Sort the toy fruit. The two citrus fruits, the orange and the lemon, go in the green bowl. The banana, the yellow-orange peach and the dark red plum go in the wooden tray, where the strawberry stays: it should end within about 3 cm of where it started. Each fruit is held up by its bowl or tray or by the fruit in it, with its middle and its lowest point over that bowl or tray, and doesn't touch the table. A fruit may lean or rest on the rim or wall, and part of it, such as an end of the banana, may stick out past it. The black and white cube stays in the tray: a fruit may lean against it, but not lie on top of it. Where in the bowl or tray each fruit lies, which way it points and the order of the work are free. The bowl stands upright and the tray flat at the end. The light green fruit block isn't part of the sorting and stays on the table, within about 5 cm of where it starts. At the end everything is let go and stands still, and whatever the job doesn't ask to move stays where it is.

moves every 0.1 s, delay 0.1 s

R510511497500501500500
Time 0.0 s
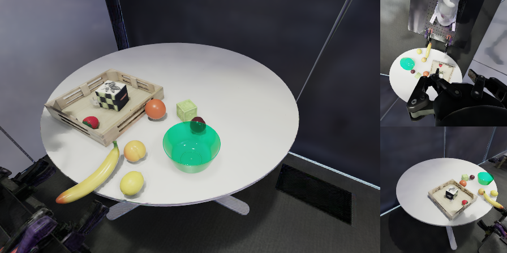C545 R396494330494600500404494526088e355440220

R519522494500502500500
R519521494
R526527493501502499500
R530530492501502498500
R535535491501503498500
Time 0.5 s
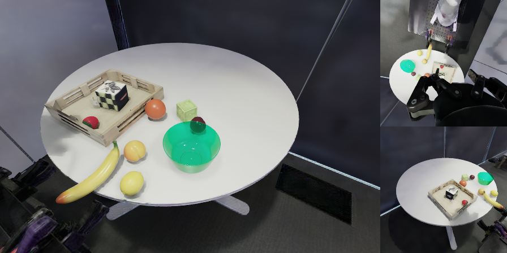C545 R400500328493600499404494529088e355440220

R528528492501502498500
R528529492501502498500
R530530492501502498500
R534534491501503498500
R528528493
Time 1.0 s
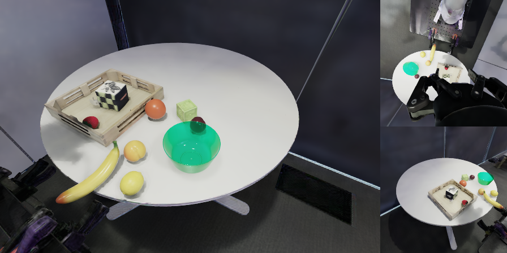C545 R409511325494600499406495533088e355439220

R528529492
R530531492501502498500
R534535491501502498500
R528529492
R528530492500502498500
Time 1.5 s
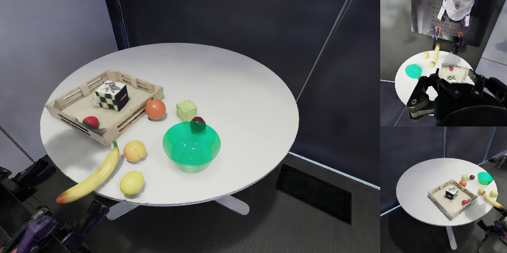C545 R418522322495600500407496536088e356438223

R530532492500502498500
R533536491501503498500
R527529492
R528531492
R530532492500502498500
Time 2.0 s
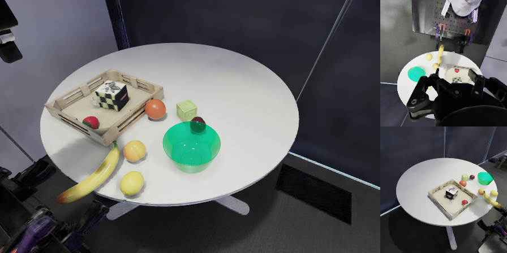C545 R427533319496600500408496540088e358435228

R533537490500502498500
R527530492
R527532491500502499500
R529533492500502498500
R532538490500502498500
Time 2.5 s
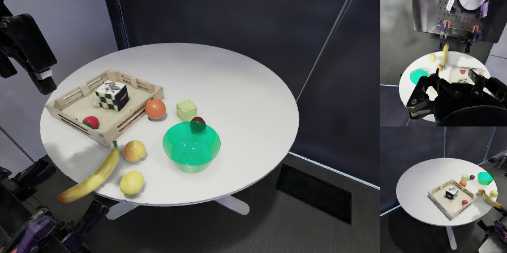C545 R435544317496600500410497543088e363432235

R526531491
R527533490499502498500
R528535491
R531539490500502498500
R525532491
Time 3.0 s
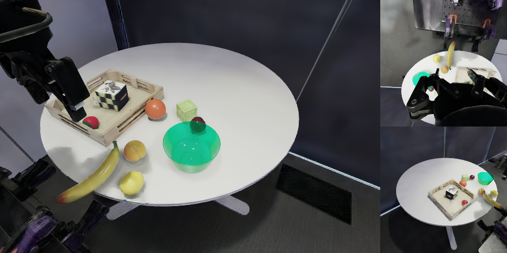C545 R444556315498600500411498546088e370429244

R526534490499502499500
R527536491500502498500
R530540492500503498500
R525532493
R524535493
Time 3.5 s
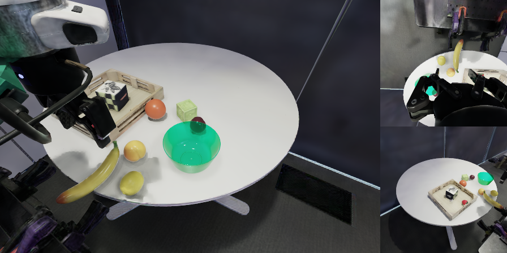C545 R451569311499600500413499549088e380428255

R526537495500502499500
R528539495500503499500
R525534496
R522532497
R518529499
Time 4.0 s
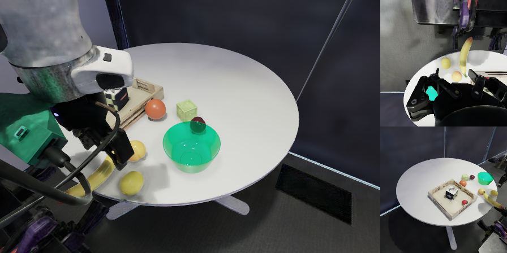C545 R456581309499600500415499552088e390430267

R516525500
R513522501
R512519502
R511515503
R511513502
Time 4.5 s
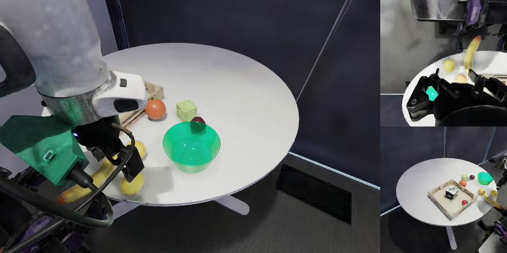C545 R459589308498600499415499552088e397434276

R511512502
R511511501
R510511500
R510508501
R509505501
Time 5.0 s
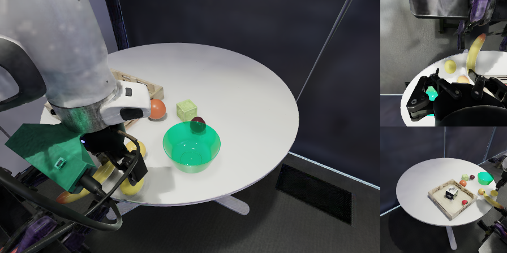C545 R460593308498600499415499552088e400436280

R508503502
R508501502
R507501502
R507501501
R506501500
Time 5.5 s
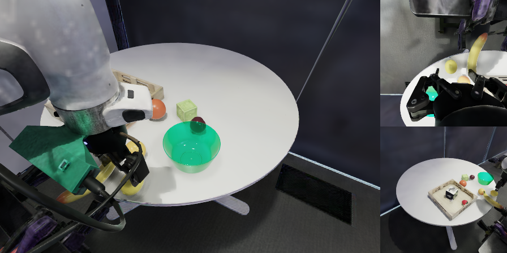C545 R460594308499600499415499552088e401436281

R504501500
R502501500
hold
hold
hold
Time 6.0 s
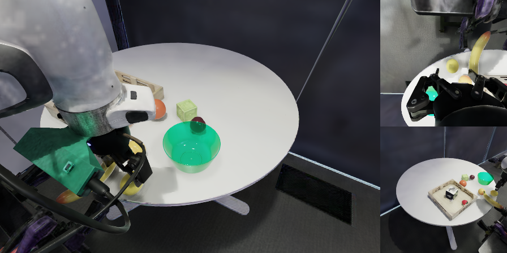C545 R462595308500600500415500552088e402437282

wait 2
R500511503
R500521506
R500529507
R501524505
R502523502
R503520501
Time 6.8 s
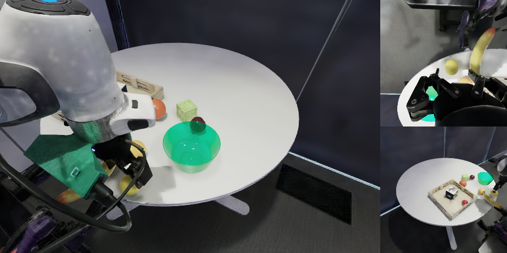C545 R461601310500600500415500552088e406440286

R503517501
R502515500
R502513501
R502512501
R502511501
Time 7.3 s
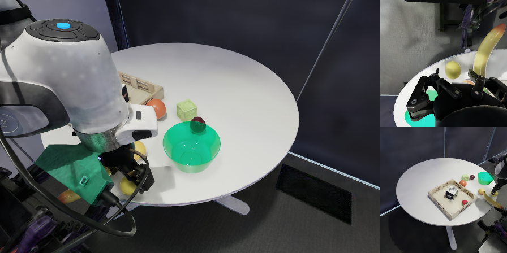C545 R461607310499600500415500552088e411444289

R502511501
R502509500
R502506500
R502503500
hold
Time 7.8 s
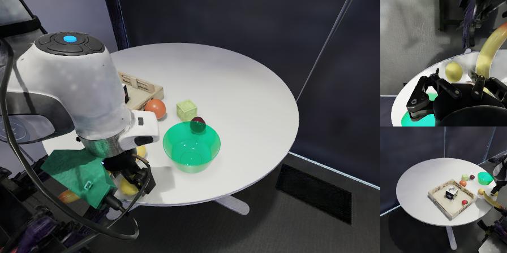C545 R461610310499600500415500552088e414446291

hold
hold
hold
hold
hold
R499500500500500500460
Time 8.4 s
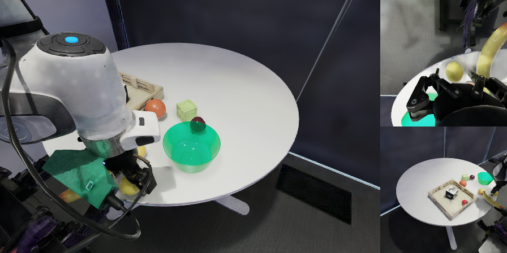C545 R462610311500600500415500552088e414447291

R499499500500500500460
R499499500500500500460
R499499500500500500460
R499499500500500500460
R499499500500500500460
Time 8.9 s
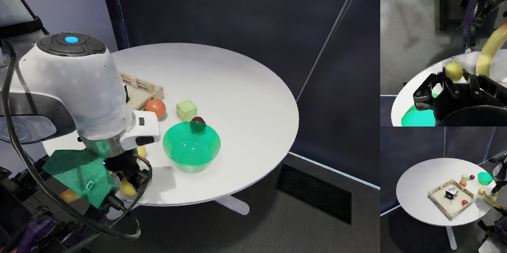C545 R462610311500600500415500552054e414447291

R499487500500500500460
R499476500500500500460
R499459499500500500460
R496443499
R491451499
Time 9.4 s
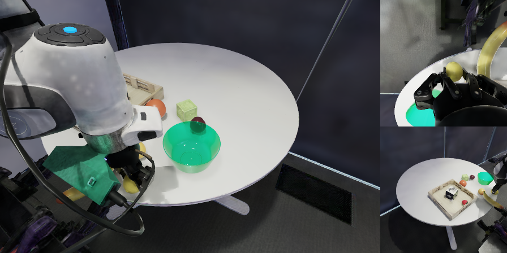C545 R464606311501600500414501551051e412445289

R487464499
R484479497
R485490495
R488495495
R490496496
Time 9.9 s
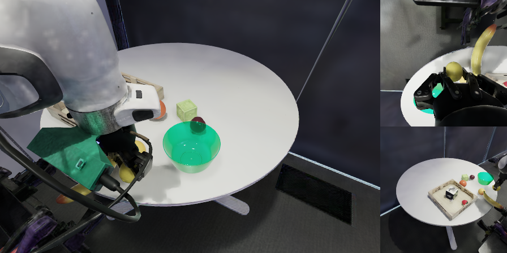C545 R464596311501600501414501551051e404438284

R492495498
R495495499
R497495500
R499497500
hold
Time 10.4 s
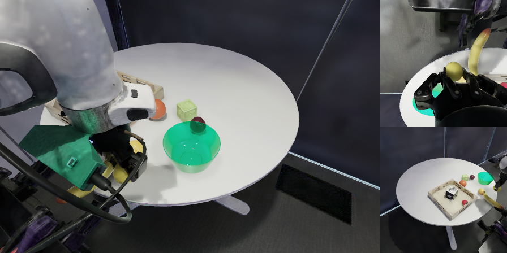C545 R461595311500600500415500552051e402437283

hold
R501502500
R501502500
R501502500
R501502500
R501502500
R501502500
R501502500
R504486502500498500490
R506471504500497500490
R517465512500496500490
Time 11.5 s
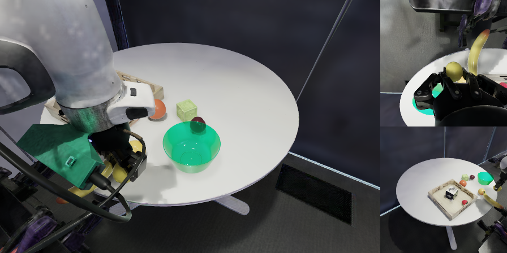C545 R462594310500600499414500551051e401437282

R526463522501497500490
R533467528501496500490
R527478522
R530488523500497500490
R534496524500497500490
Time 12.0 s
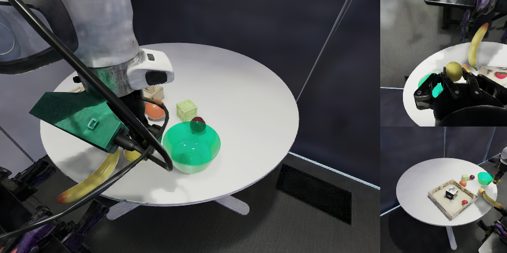C545 R470583317500600500412500547051e399435279

R540501528499495500490
R536505525499495501490
R537509528499495501490
R539511531500495501490
R542512534501495501490
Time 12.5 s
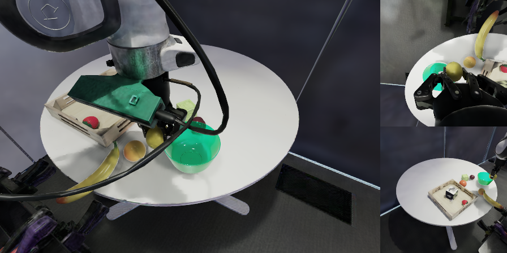C545 R481581324501600499410502543051e403438284

R536511529501496502490
R535520527501496502490
R535527526501495502490
R535533527501495502490
R529531524501496502490
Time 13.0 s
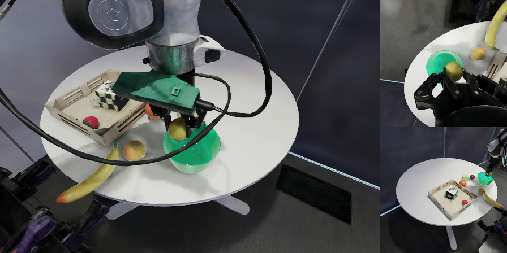C545 R492585333502600499408502539051e410445291

R522533519501497502490
R515532515502498502490
R511529513502498502490
R510526511503499501490
R510522511503499500490
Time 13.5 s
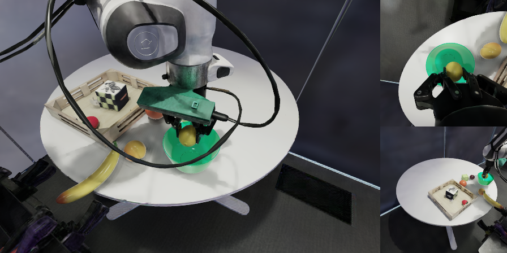C545 R497595336500600497407501537051e417453298

R510518511503499500490
R510516511503499500490
R510515511504499500490
R509515510504499499490
R509516510504499499490
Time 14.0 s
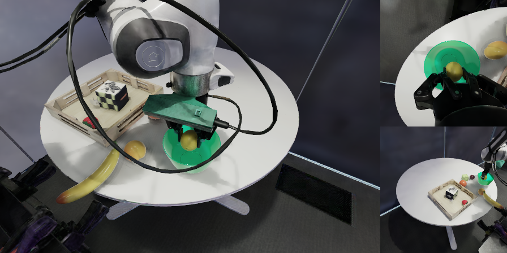C545 R498600337499600497407501537051e420456300

R508514509504499499490
R507511509504499500490
R507508509503499500490
R507506509503499499490
R507505509503499499490
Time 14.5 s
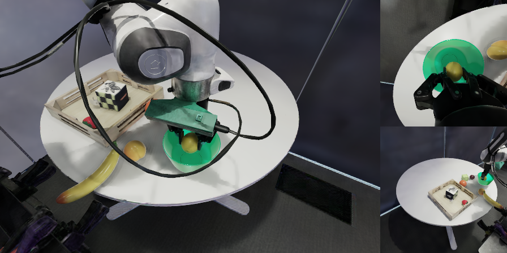C545 R498602337499600497407501537051e421458300

R506505509503499499490
R505505507503499500490
R504504504
R503502502
hold
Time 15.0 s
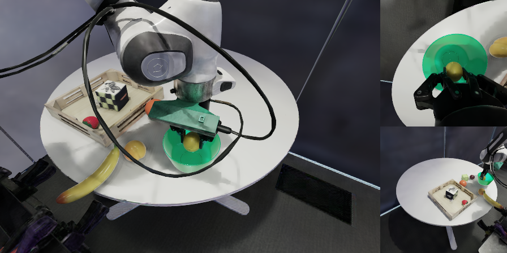C545 R500604339500600499407500536051e422459301

hold
hold
hold
hold
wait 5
R499499499500501500514
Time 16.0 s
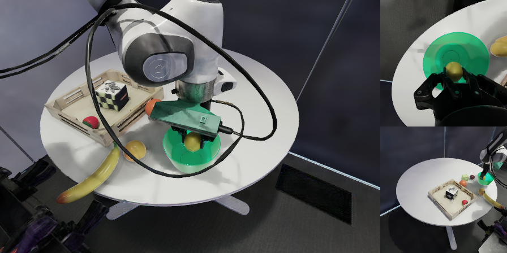C545 R500604339500600500407500536051e423460301

R499499499500501500511
R499499499500500500511
R499498499500500500506
R499485500499499500500
R499472501498498500500
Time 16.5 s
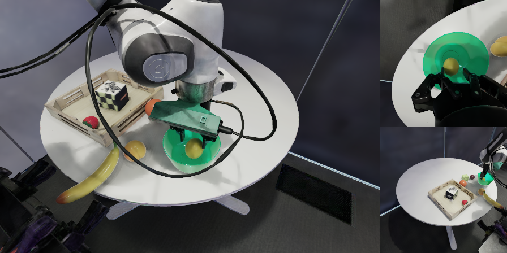C545 R500604340500600500407500536062e422460300

R500461508494492501500
R499455514489485503500
R500460525485481503500
R503468534483480503500
R506482538483480502500
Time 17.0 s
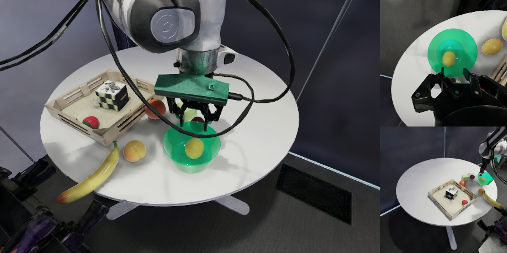C545 R500591346499600493402500522062e419457301

R510494537484483502500
R513504528486486501500
R515514521489491501500
R515519515492495500500
R514519512494497500500
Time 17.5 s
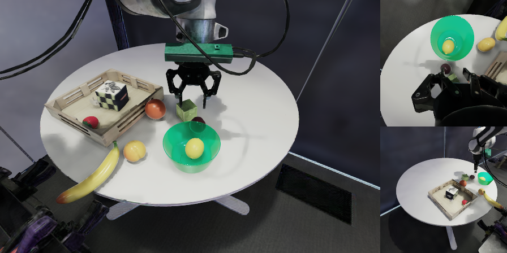C545 R500587359499598481400499504062e418463308

R511516510495498500500
R509512509495499500500
R506509509496499500500
R505508508496499500500
R504508508496500500500
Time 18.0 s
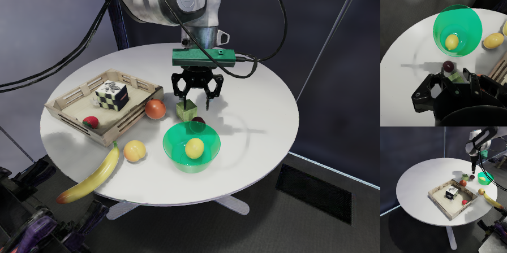C545 R503592363499598479400500502062e421469311

R504509508496500500500
R503508506496500500500
R503506504496500500500
R502505502497501500500
R502503501497501499500
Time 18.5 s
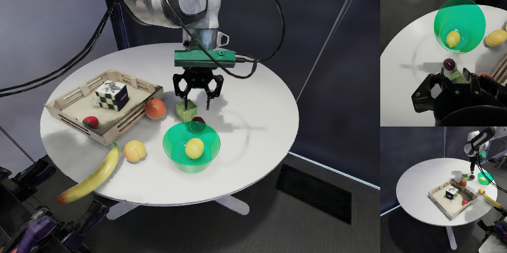C545 R503593365499598478400499501062e422472313

R501502500497501500500
R501502500497501500500
R501502500497501499500
R502502500
R501502499
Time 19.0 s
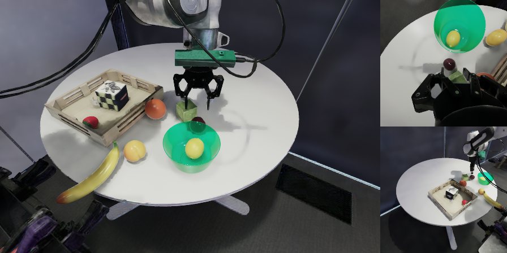C545 R503594366499597477400499502062e422473313

hold
R501499498
R501498498
R501498499
R500499498
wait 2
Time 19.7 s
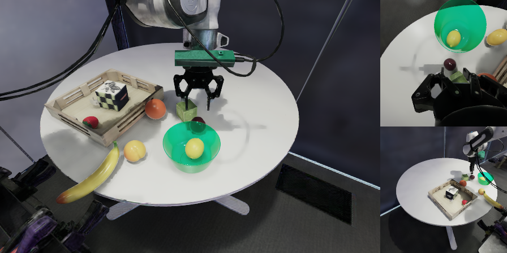C545 R504594366500597476400500502062e422474314

hold
hold
hold
R500504496505500500523
R501509493510500500523
R501519493518500500521
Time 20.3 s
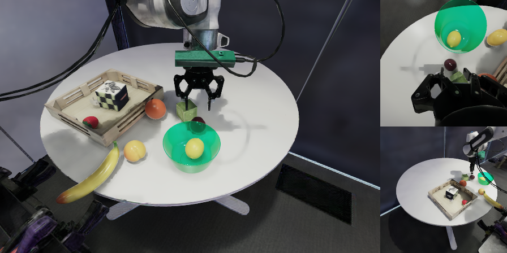C545 R504595365500597476400501503069e422474313

R499525492524499501511
R496526493520499501500
R494521494514499501500
R492515500509499501500
R491511506507499501500
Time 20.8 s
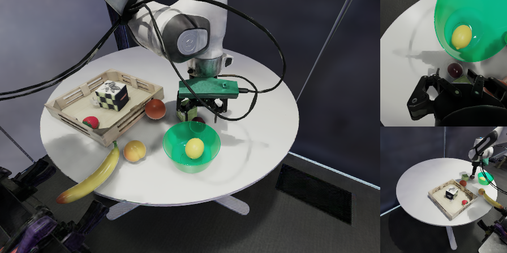C545 R506606361501600493400501503085e426473309

R493509508507499501500
R497510506506499500500
R499511504506499500500
R500512503506499500500
R501513504506499500500
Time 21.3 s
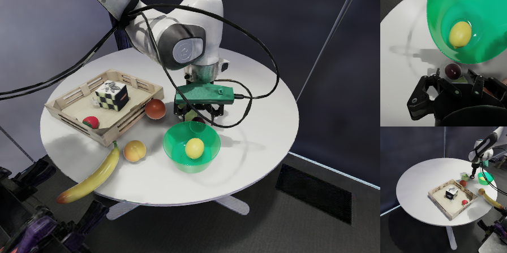C545 R504609362500600495400500503085e427474309

R501512504505499500500
R501508505505499500500
R501505505505499500500
R501503506505499500500
R501502506505500500500
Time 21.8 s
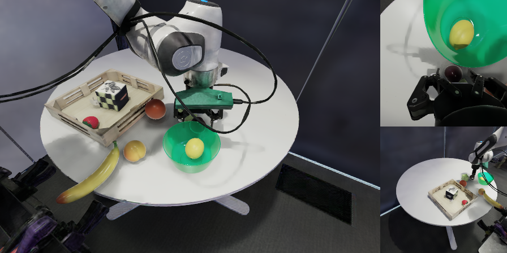C545 R504611361500600495400500503085e427475309

R501502506505500500500
R501502503504500500500
R500502501
hold
hold
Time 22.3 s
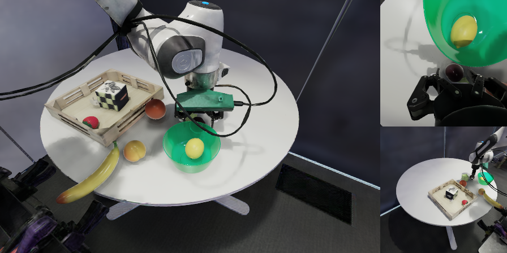C545 R505612363500600500400500503085e428475308

hold
hold
hold
hold
hold
R500499499500500500460
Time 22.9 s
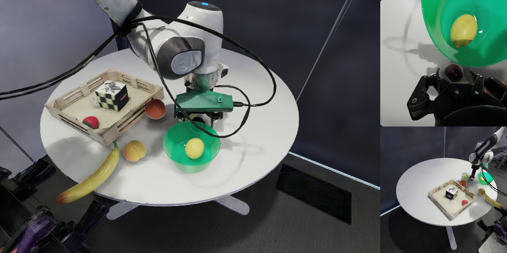C545 R504612363500600500400500502085e428475308

R500499499500500500460
R500499499500500500460
R500499499499500500460
R500498499499500500460
R500498499499500500460
